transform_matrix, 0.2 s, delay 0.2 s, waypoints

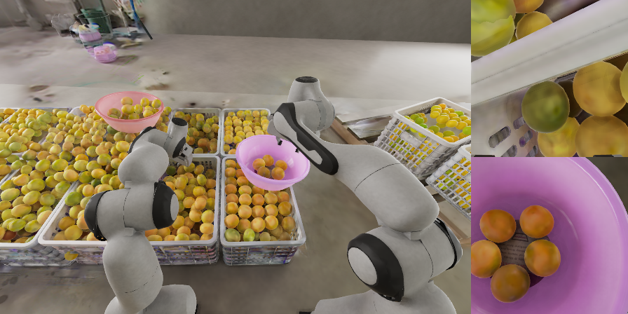R 543 -128 528, 0 -1 -100, -51 -86 1, 66. L 632 436 296, 1 33 -94, -26 -91 -32, 54. Camera -69 64 1083, 69 3 -72, 6 -100 1
right matrix: 0.863 -0.505 0.002 0.543 -0.505 -0.863 -0.011 -0.128 0.008 0.008 -1.000 0.528; gripper: 0.066
left matrix: 0.966 -0.260 0.009 0.632 -0.248 -0.910 0.332 0.436 -0.078 -0.323 -0.943 0.296; gripper: 0.054

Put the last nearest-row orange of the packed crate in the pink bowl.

right matrix: 0.866 -0.500 0.000 0.542 -0.500 -0.866 -0.005 -0.131 0.002 0.004 -1.000 0.534; gripper: 0.068
left matrix: 0.963 -0.270 0.003 0.635 -0.255 -0.904 0.343 0.436 -0.090 -0.331 -0.939 0.293
